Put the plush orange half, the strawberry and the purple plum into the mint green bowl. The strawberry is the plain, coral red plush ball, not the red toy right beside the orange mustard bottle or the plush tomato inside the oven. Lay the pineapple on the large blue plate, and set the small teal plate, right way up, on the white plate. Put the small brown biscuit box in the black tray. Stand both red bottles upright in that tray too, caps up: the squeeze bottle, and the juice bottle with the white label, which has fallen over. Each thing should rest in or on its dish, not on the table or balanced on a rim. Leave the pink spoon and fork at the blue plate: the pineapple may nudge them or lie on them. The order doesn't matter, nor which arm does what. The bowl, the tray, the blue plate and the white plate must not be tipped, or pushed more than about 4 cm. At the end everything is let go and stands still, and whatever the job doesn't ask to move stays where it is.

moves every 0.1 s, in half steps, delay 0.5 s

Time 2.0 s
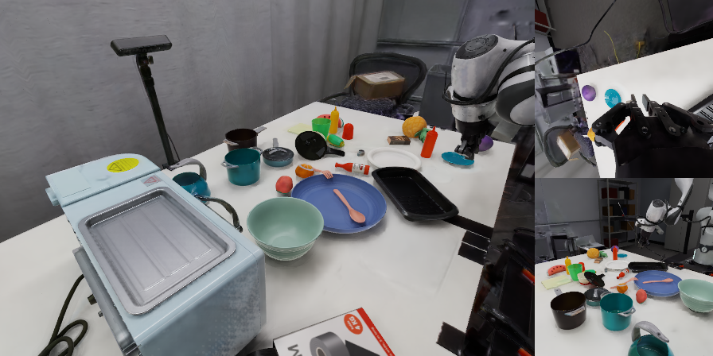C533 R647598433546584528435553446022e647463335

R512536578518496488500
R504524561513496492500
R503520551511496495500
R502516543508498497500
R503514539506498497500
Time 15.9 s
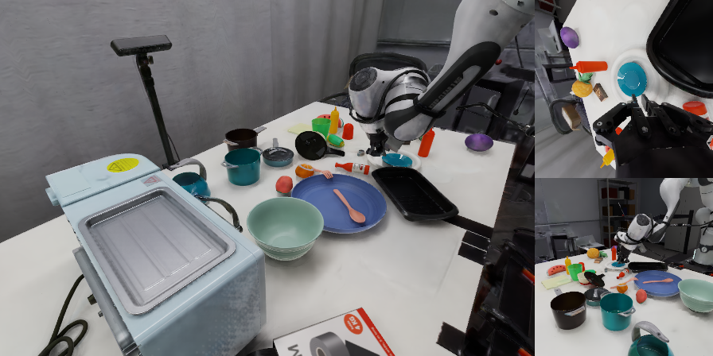C533 R599609466545579541441561448019e620487360

R522490559475468507523
R526492566471466506517
R518498559475470507515
R525506568473470506519
R531514573471468506514
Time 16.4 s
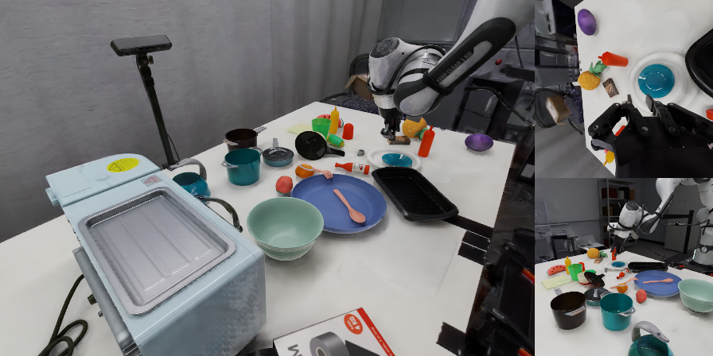C533 R609600477539584537451553431040e629484362

R524520564473472505510
R529530566471470504500
R531542569469468506500
R521542557473472506500
R520554559473472506500
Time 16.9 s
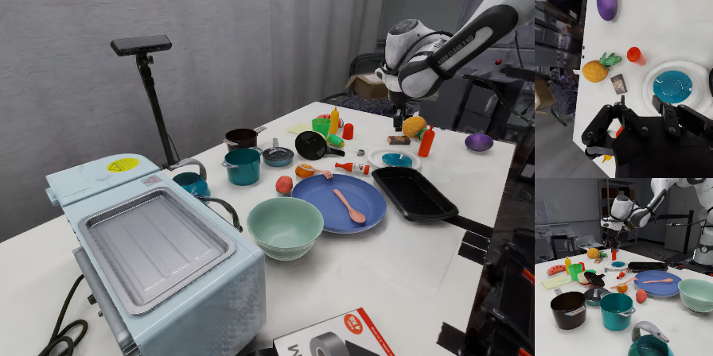C533 R617595487530590532466542416068e636486367

R517560553473474506500
R514562548473474506500
R509554541479480507500
R503550535483486508500
R499546526487492508500
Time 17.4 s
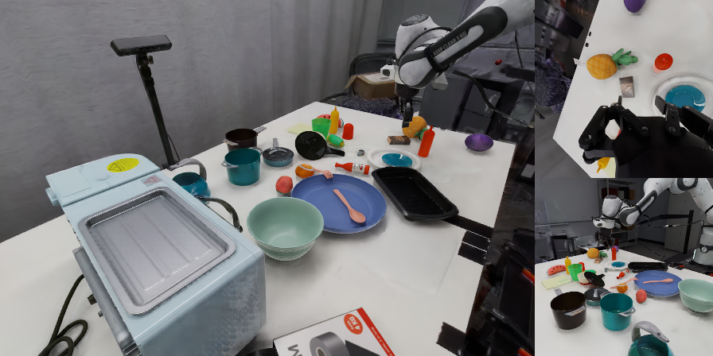C533 R625597498524594525483529406074e642494375

R495542520487494508500
R494538513489496509500
R494536511489496509500
R495534509491496507500
R497532510491496507500
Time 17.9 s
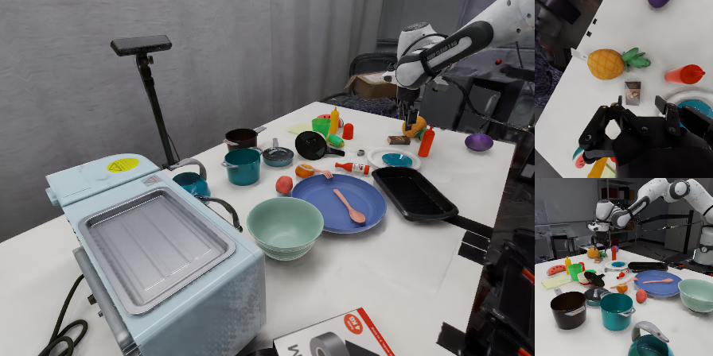C533 R630604505522596518496520402074e645506382

R497532508491498507500
R496528503491498507500
R494524501491498507500
R492520499491500509500
R492518497491500509500
